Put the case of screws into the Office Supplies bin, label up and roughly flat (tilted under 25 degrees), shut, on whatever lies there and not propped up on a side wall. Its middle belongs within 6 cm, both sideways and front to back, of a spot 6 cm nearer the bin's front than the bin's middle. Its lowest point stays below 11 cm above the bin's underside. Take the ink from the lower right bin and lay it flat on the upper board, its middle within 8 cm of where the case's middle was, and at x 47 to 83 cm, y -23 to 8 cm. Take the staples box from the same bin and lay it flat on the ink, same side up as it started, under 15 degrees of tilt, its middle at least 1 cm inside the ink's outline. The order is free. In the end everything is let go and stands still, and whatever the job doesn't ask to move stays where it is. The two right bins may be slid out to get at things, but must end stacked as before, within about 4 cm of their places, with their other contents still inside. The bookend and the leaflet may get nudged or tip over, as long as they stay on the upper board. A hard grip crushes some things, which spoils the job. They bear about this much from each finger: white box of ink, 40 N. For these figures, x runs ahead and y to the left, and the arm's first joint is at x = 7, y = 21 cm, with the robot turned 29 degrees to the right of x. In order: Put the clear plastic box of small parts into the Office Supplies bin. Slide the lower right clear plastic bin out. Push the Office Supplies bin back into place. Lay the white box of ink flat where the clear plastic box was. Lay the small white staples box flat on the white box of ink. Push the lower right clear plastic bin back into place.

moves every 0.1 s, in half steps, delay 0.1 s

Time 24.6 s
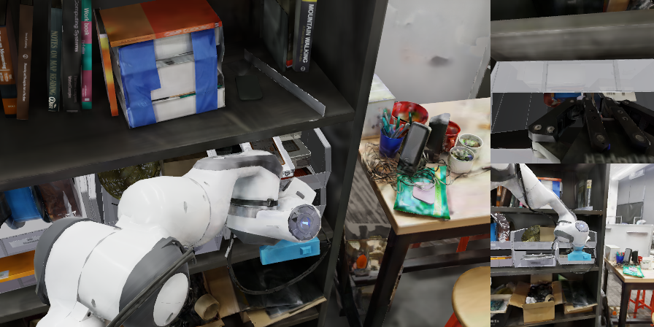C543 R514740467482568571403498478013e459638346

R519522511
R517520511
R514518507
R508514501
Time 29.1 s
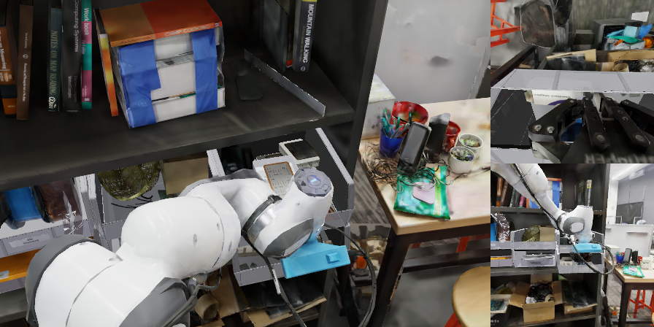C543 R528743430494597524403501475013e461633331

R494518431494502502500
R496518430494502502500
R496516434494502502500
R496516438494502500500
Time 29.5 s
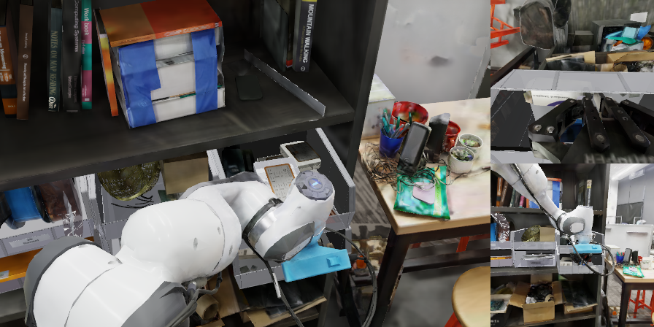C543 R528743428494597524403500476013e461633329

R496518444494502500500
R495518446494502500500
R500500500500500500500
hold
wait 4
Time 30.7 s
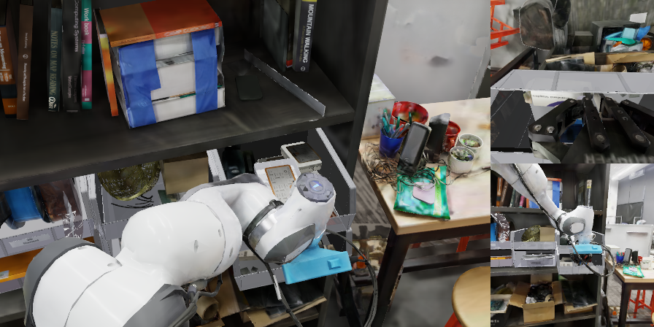C543 R528743427494597524403500476013e461632329

R505478492506502500500
R511456487512504503500
R513432481522506503531
R516412473528506506531
R508394468540504509529
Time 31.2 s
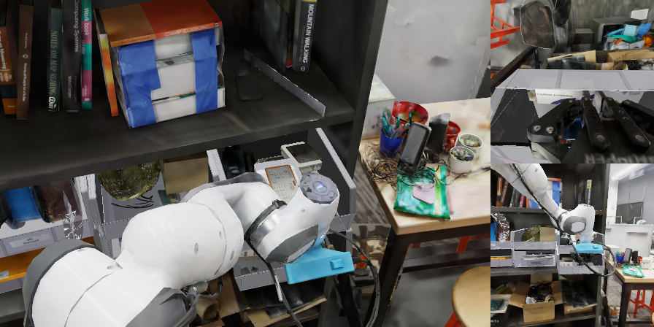C543 R530740427494596527402500478021e461632326

R496388466547500511519
R482388471551498511510
R471392480553498511500
R464410502546498509500
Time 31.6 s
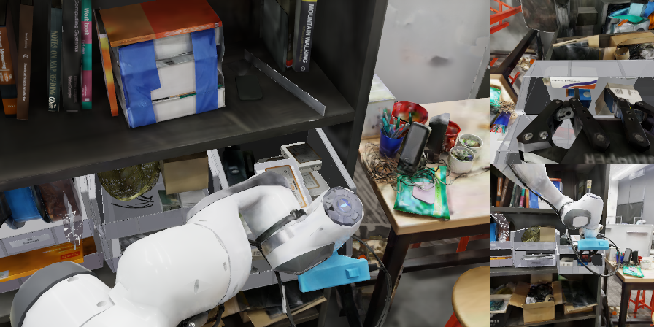C543 R534725423490587547402499480045e461631314

R463428522538498506500
R461452542526498504500
R464468554518498501500
R470478560514500499500
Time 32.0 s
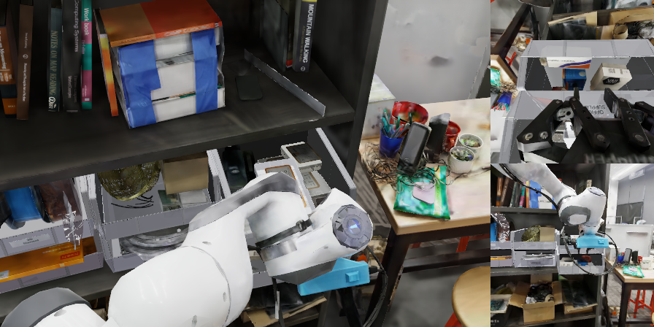C543 R531718425486580558402498479045e461631306

R474482564512500499500
R473482574510500499500
R473482582508500499500
R474482587508500499500
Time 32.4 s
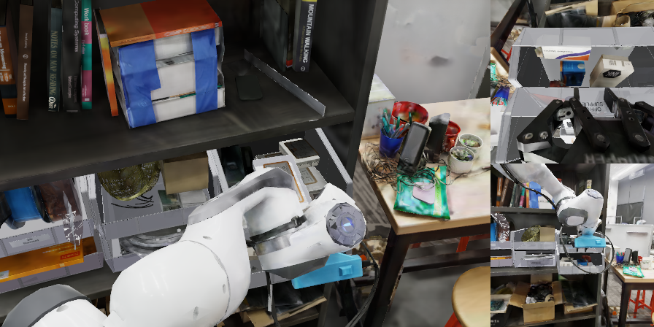C543 R529718431485578561402498479045e462631308

R476480589508500499500
R479480585508502499500
R481480579508502497500
R484480569506502496500
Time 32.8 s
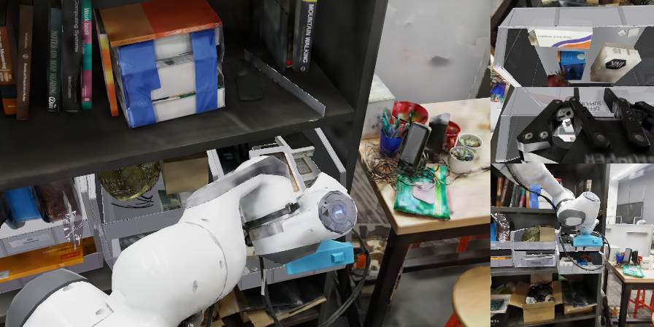C543 R526718439485577562402498478045e462631314

R487480553506500496500
R489480547506500498500
R489480543506502498500
R489478543506502498500
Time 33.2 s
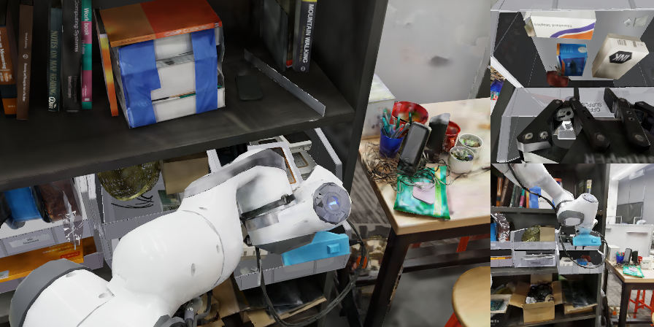C543 R525718445485576563402499479045e462631319

R487478545506500498500
R485478547506500498500
R485478547506500498500
R485480541506500498500
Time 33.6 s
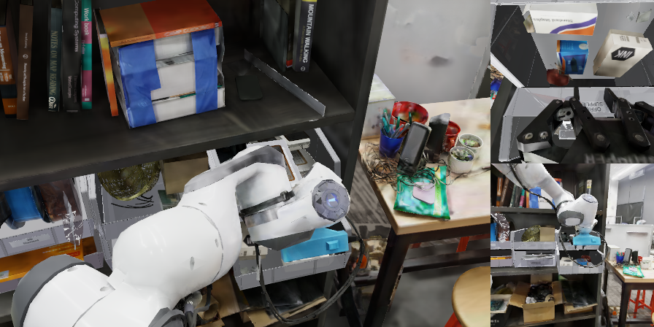C543 R525717447485576563402499479045e462631321

R486480535506500498500
R486480531506500498500
R488480527506500498500
R488480527506500498500
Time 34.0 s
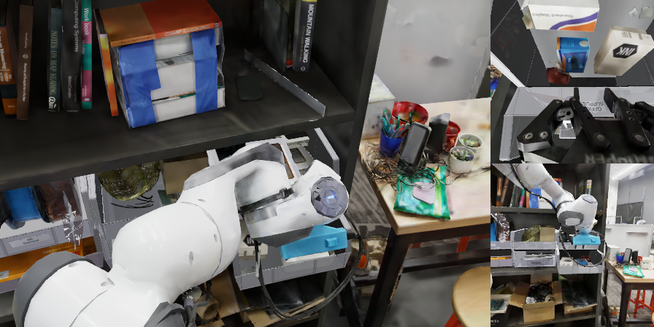C543 R525717448485576563402499478045e461631322

R488480525
R488480525
R488480525
R486480533
R483480541
R483480547
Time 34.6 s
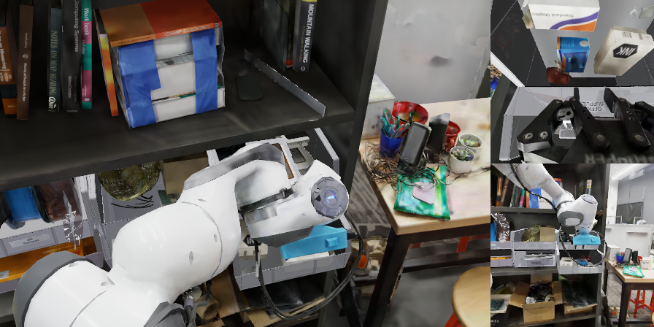C543 R525717448485576564402499478045e461631322

R483480549
R483482545
R484482537
R484482529504500498464
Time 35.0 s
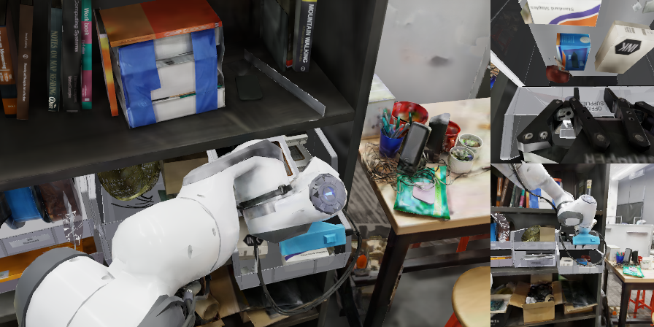C543 R524717451485576564402499478045e461632324

R482484523504498500464
R477492511504490500467
R472500496504480498478
R465512478502468498487
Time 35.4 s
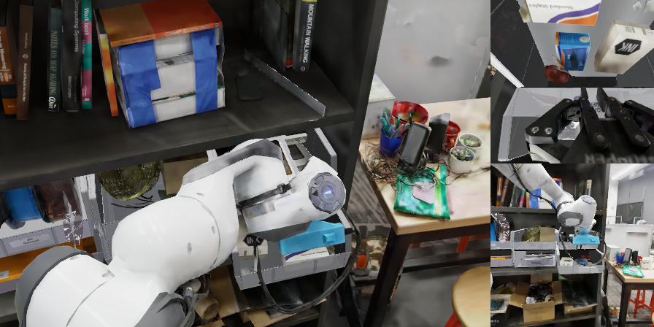C543 R523718451484576563403500476017e461632325

R461520457500460500500
R455530449500456500500
R449536447500456500500
R458526461500468500500
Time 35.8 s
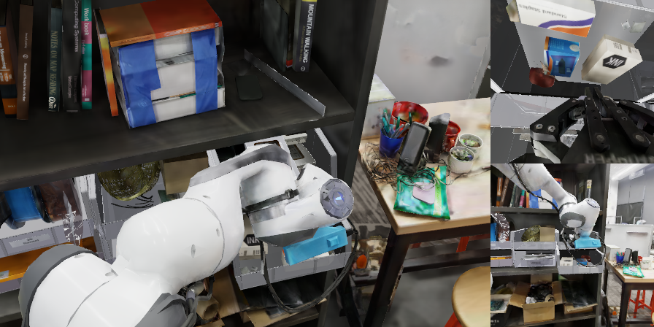C543 R518724445471577557410499456009e462632325

R454526475502476498500
R453522489502480498500
R448522493502482500500
R454514499502486500500
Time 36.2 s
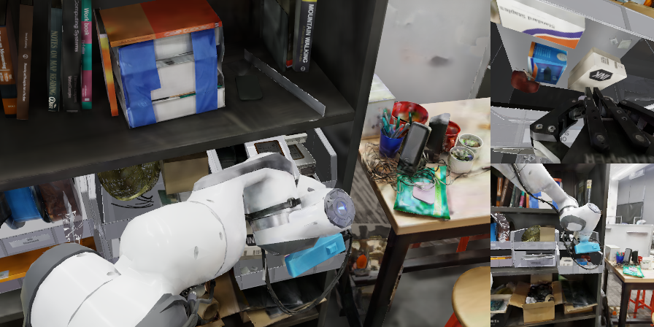C543 R514728442466577554415500447009e462632326

R458510503502488500500
R462506506504490500500
R464504506504492502500
R466502504504494502500
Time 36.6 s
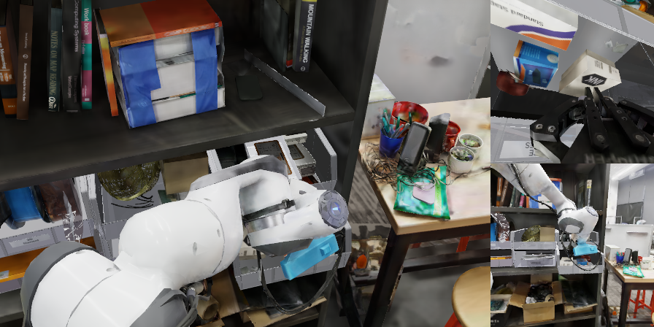C543 R509732442464578551418500443009e461632327

R468502504504494502500
R468500504506494502500
R468500504506494502500
R472496504506496502500
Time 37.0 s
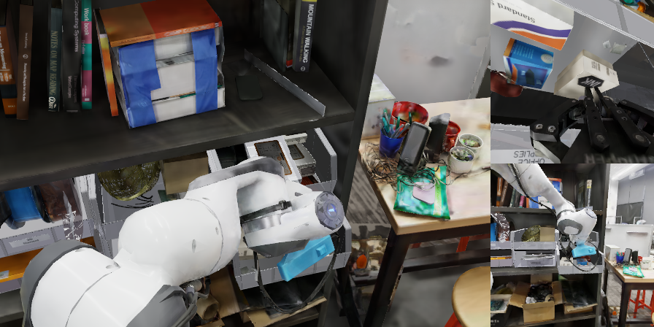C543 R507734442462578550420499440009e461632328

R478494505
R482490505
R484488503
R484488503
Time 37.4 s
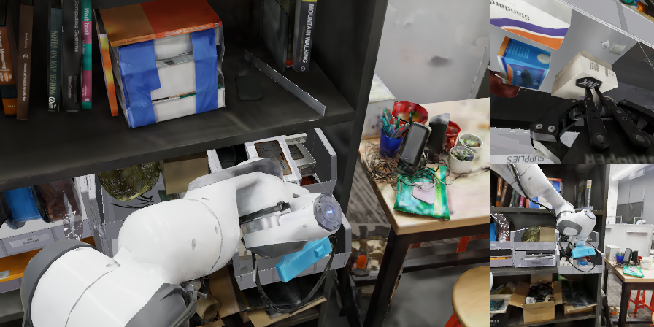C543 R506735443462578550420499440009e461632328

R484488503
R486488501
R490490499
R494490498
R498492496
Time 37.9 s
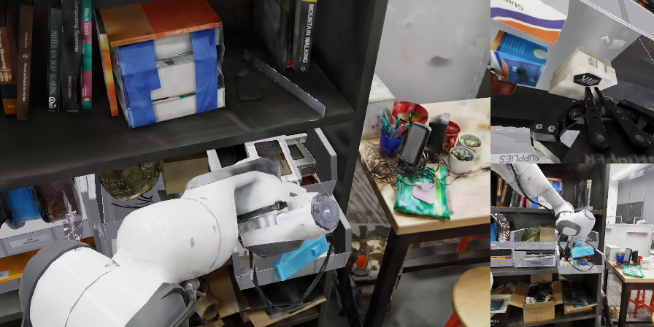C543 R504734444461577550421499439009e461632328

R502494496
R502498496
hold
hold
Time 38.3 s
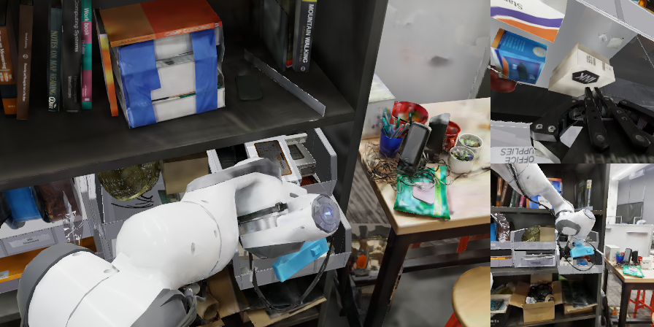C543 R504733443461576552421500439009e461632326

hold
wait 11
R504510502
R504516502
R504522502
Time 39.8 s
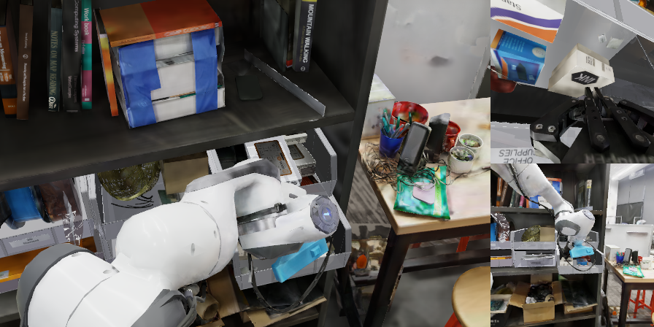C543 R503734443461576551420500439009e461632326

R506526504500502500500
R506526504
R506528504
R506520504
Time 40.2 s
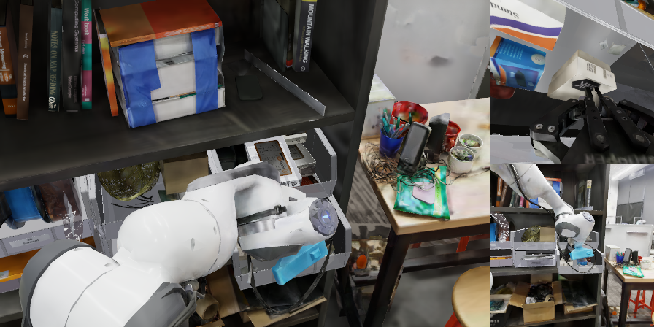C543 R504737443461577551420500440009e461632329

R510518503
R516516503
R522516503
R530516506
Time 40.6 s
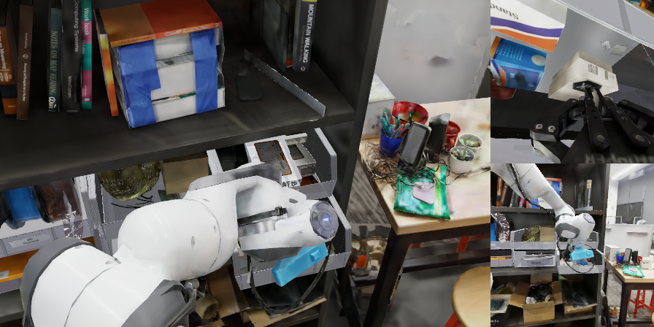C543 R504738443461576552420500440009e461633330

R538516508
R542516509
R544516509
R544516509
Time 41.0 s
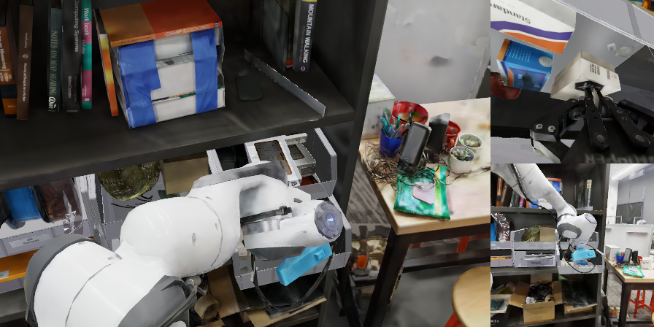C543 R507738444462576553420501440009e461633332

R544516509
R540516507
R536516506
R528514504
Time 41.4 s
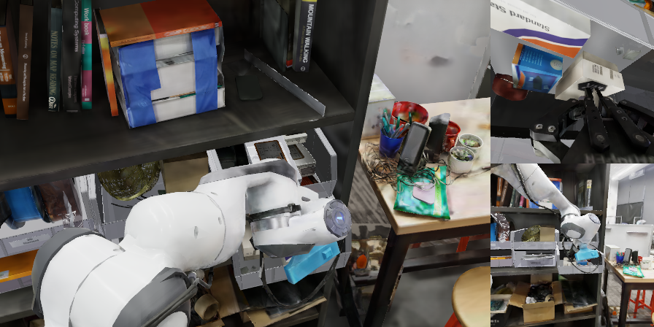C543 R511738445462576552420501440009e461634335

R522512503
R516498499
R512484495
R509466489500506502500
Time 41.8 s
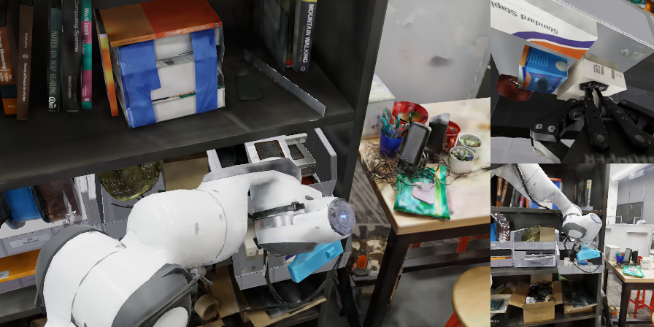C543 R513737446462576552420501441009e461635336

R503448482502510502500
R499452478506524506540
R491462477511536509540
R484482473513540511540
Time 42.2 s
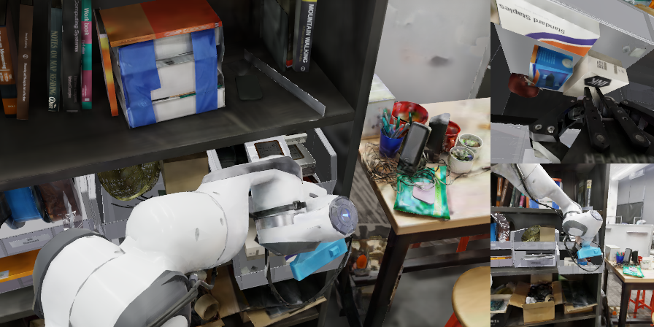C543 R516734445466576556416502446016e461634333

R473496476517542513540
R471498482515534513540
R473500484513532511540
R479498489513528509540
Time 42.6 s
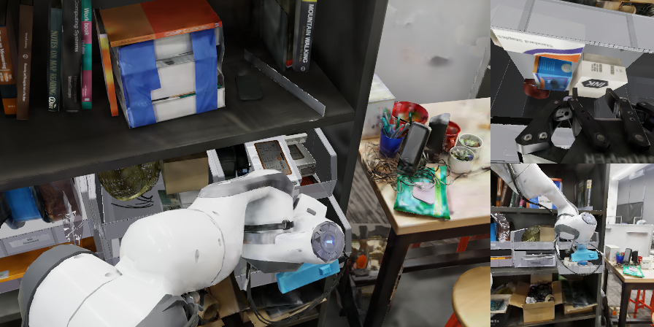C543 R516735442477571567406502466058e461632324

R480492493512520507531
R482490495508510506522
R484486497506504504512
R488484499506502502500
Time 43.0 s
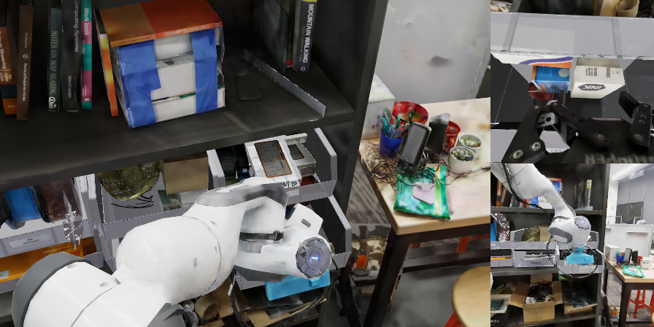C543 R515736441481569570404501473087e461631322

R488484499506502502500
R488486499506502502500
R488488499
R492492499
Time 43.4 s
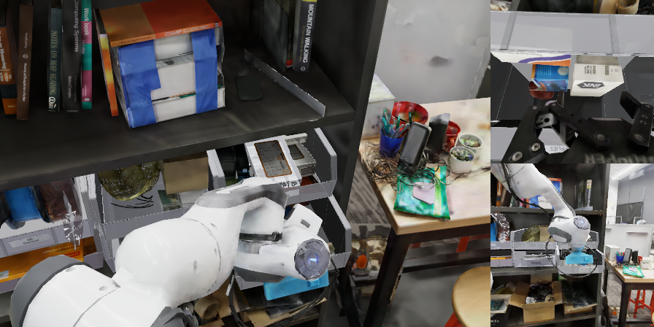C543 R515734441481568571403500475089e462631320

R496496500
hold
hold
hold
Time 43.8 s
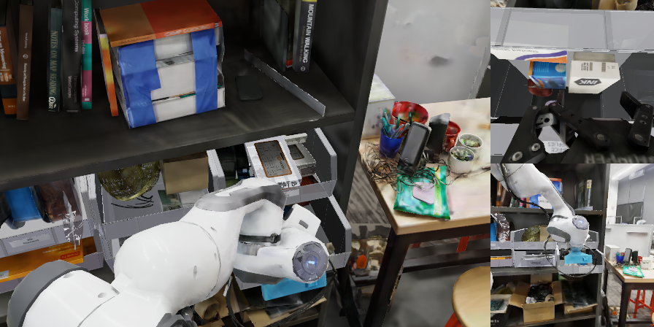C543 R514733441481567572403500474089e462631318

hold
R498512504497502508500
R494524508495506516500
R492530507495506520500
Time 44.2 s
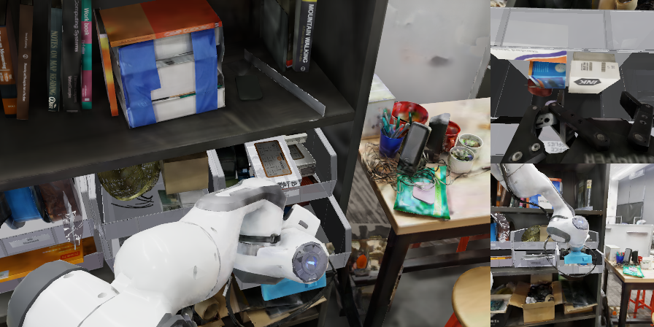C543 R513733441481566572403499475089e462631319

R491534509493506520500
R497532510493504516500
R497528510493502512500
R497526512495500508500
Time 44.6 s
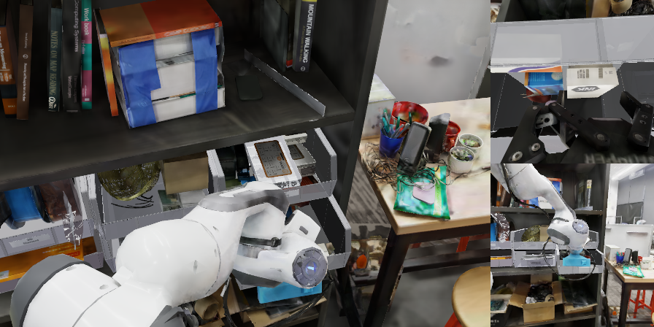C543 R512737441479566572403494478088e461631321

R499524514498498506500
R499524514498498502500
R499526514500498498500
R501528514500498496500
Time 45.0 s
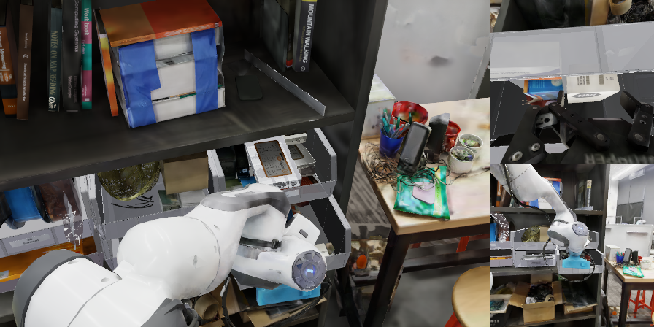C543 R512740441480566572402493479088e461632324

R501526512
R501520510
R501516510
R501510510
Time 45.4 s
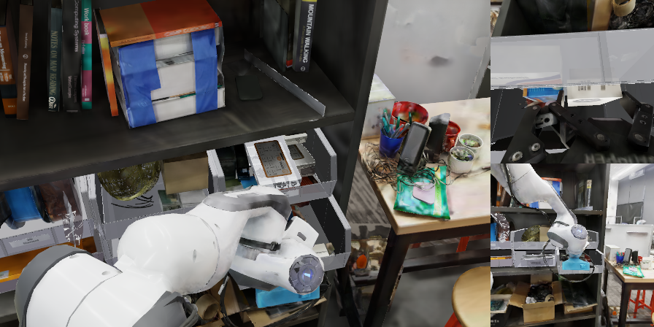C543 R512742442481566573402494479088e461632326

R501508510
R501508510
R501508508
R501506508
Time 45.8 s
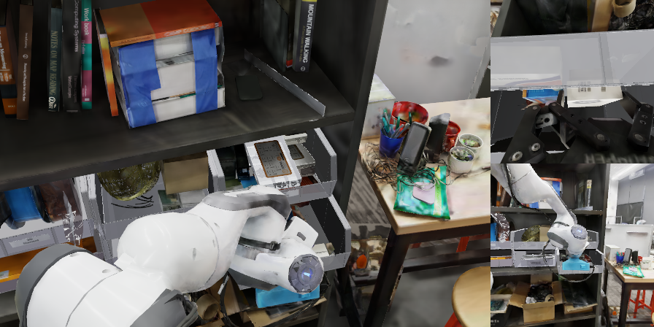C543 R512742442481567572402495479088e461632326

R502502506
R504498504
R504496500
R504494498
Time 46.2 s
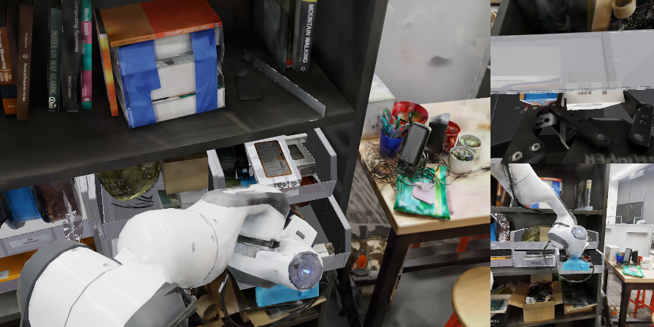C543 R512744443480567571403494478088e460632328

R504494498
R504496498
R502496498
hold
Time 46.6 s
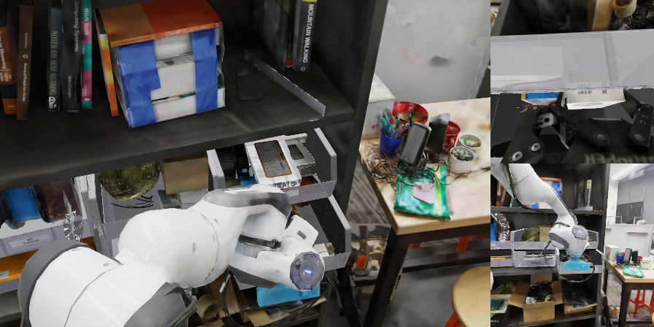C543 R512743443480567572403494478088e461632329

hold
hold
R498498498500500498460
R498498498500500498460
R498498498500500498460
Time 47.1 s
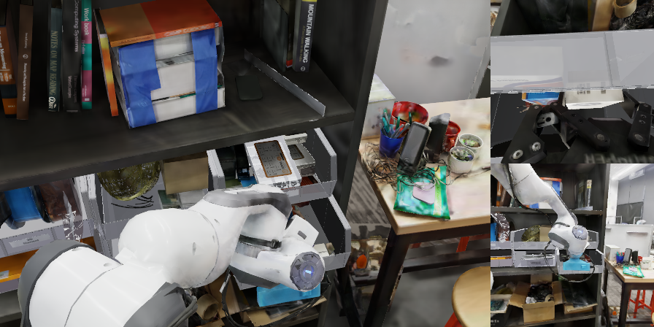C543 R513743443480567572403494478076e461632329

R498498498500500498460
R498500498500500498460
R498500498500500498460
hold
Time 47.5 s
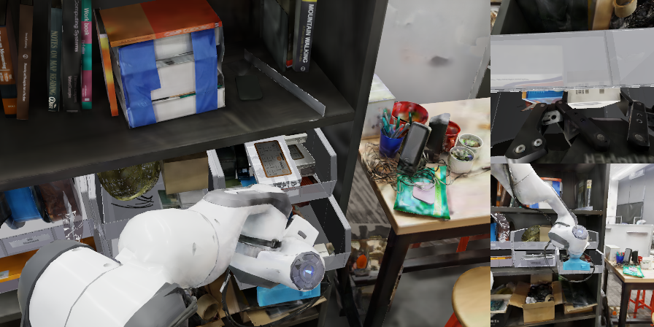C543 R513743443480567572403494478076e461632328

hold
hold
hold
R498482496492500497490
R498466496484502493490
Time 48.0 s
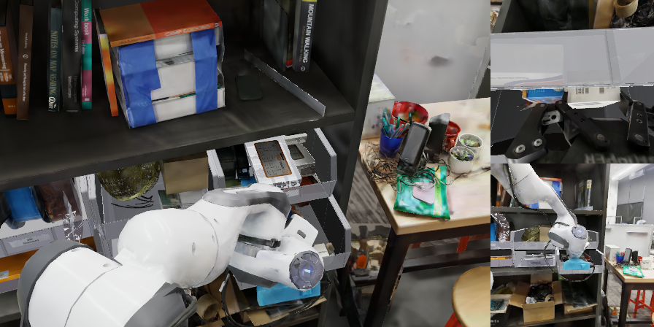C543 R513743443481567572402495478076e460632328

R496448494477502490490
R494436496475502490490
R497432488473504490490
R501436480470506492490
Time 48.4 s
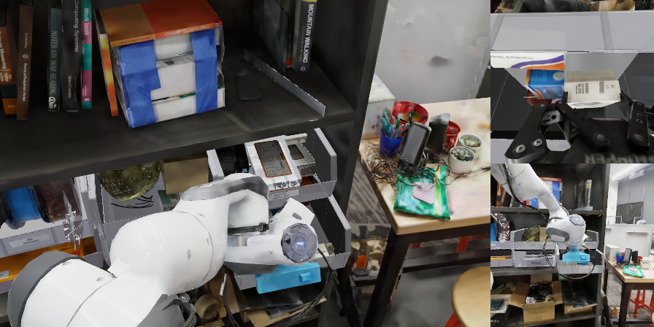C543 R512736443485575564402499478073e460631322

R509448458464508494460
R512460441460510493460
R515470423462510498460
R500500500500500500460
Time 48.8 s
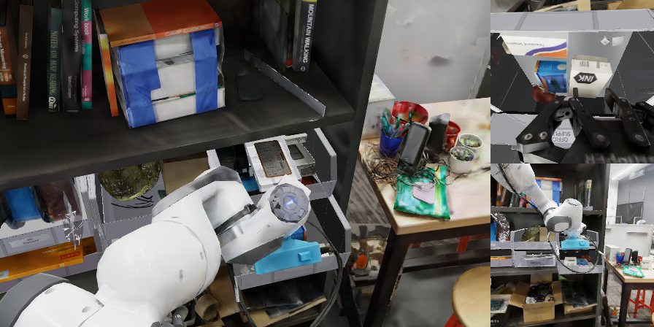C543 R513726439491585553402503480044e459630314

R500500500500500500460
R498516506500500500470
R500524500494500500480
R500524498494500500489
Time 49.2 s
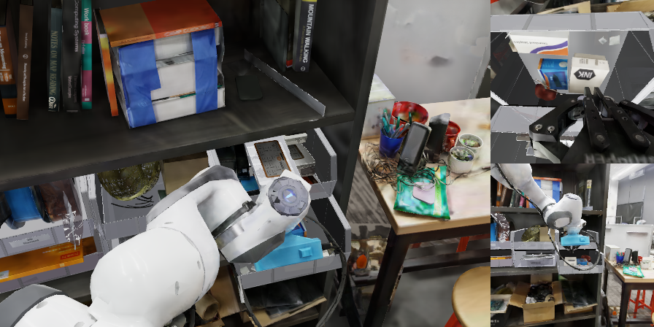C543 R513723438492584553402503480006e459630310

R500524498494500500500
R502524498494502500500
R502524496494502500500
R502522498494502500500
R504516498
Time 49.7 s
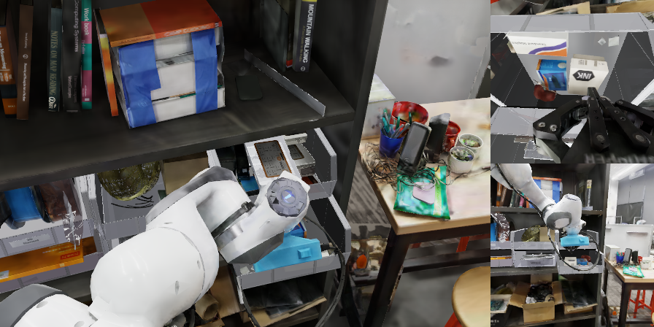C543 R513724438492585553402503479000e459630311

R506510500
R506504500
R504498502
R504496502
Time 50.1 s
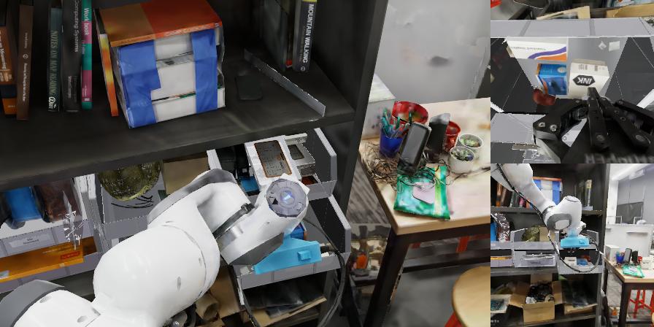C543 R513726438492586551402503480000e459630312

R502494502
R502494502
R497506512504492504514
R493520520508486506509
